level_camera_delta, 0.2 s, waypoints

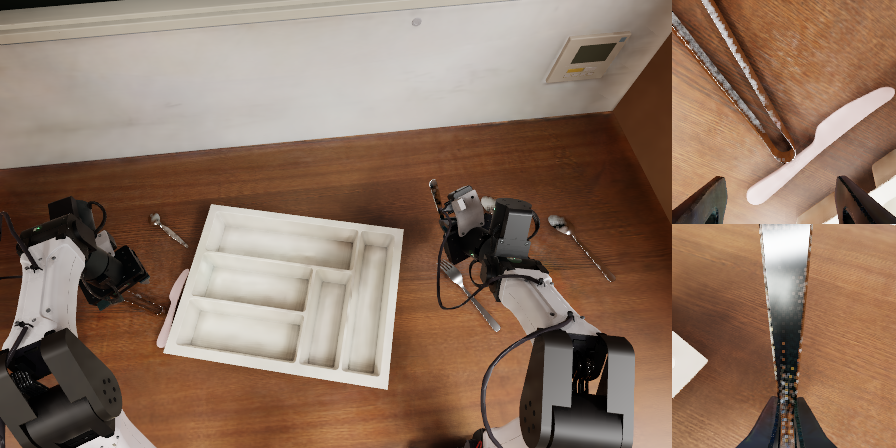R 210 810 405, -37 62 69, 88 0 47, 8. L -412 820 274, 4 100 3, 79 -5 61, 54. Camera 917, -2 89 45, 100 2 0

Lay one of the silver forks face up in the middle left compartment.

R484453487528480509492 L489498500497477501501
